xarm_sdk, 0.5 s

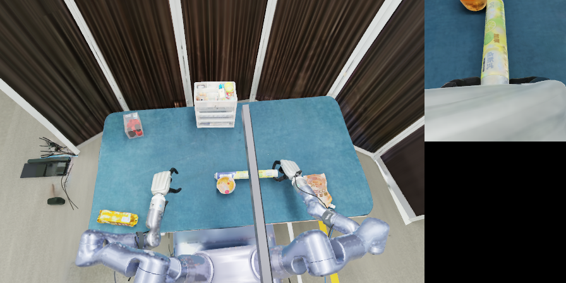R 388 -267 66, 7 68 -73, 100 -9 1, 36, tips -3 93 116, -15 124 138, -22 84 85, -38 77 76, -54 79 68. L 369 196 136, 24 -64 -73, 97 11 22, 65, tips -5 82 128, 7 134 143, 19 82 84, 32 76 70, 49 80 63. Camera -8 56 1256, 45 -3 -89, -9 -100 -1
right.set_servo_cartesian([388.1, -267.4, 66.2, 179.3, -42.8, 85.0])
right.set_gripper_position(291)
right.move_thumb(-3.0, 92.5, 115.8)
right.move_index(-15.0, 123.7, 138.4)
right.move_middle(-22.3, 84.5, 85.2)
right.move_ring(-37.8, 77.5, 76.4)
right.move_little(-54.4, 79.1, 67.9)
left.set_servo_cartesian([369.3, 196.3, 136.4, 163.5, 40.2, 85.8])
left.set_gripper_position(536)
left.move_thumb(-5.1, 82.0, 128.4)
left.move_index(6.9, 134.0, 143.1)
left.move_middle(18.6, 81.8, 83.8)
left.move_ring(31.6, 76.3, 69.8)
left.move_little(48.9, 80.4, 62.9)

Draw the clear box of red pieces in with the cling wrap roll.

right.set_servo_cartesian([366.0, -258.3, 63.1, 179.7, -43.0, 89.3])
right.set_gripper_position(0)
right.move_thumb(-3.0, 92.4, 116.0)
right.move_index(-15.0, 123.3, 138.3)
left.set_servo_cartesian([387.0, 121.9, 111.6, 172.5, 45.9, 89.3])
left.set_gripper_position(533)
